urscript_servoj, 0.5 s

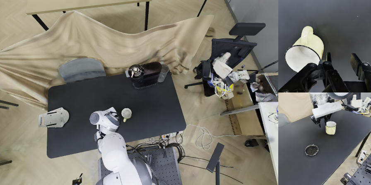R joints -8 12 24 -138 -36 150 66, 494 121 134, 13 -18 -97, 34 93 -13, 40. Camera 312 -68 1258, 31 -5 -95, -15 -99 0
servoj([-0.1348, 0.2171, 0.4107, -2.4104, -0.6232, 2.6126, 1.1489])
rq_move(140)

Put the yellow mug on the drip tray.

servoj([-0.2085, 0.2272, 0.4223, -2.3300, -0.4895, 2.5074, 0.9412])
rq_move(141)
